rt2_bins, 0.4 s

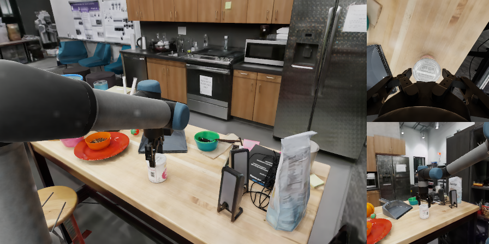R 484 141 90, -1 0 -100, -97 -26 1, 85. Camera -133 -322 611, 79 43 -44, 46 -88 -4

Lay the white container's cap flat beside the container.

0 128 128 128 128 128 128 75
